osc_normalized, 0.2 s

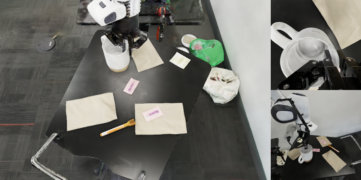R 441 -55 92, -1 0 -100, 19 98 0, 18. Camera 831 -27 557, -46 0 -89, 1 100 -1

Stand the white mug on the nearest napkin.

[0.001, -0.001, 0.012, 0.000, 0.000, 0.000, 1.00]
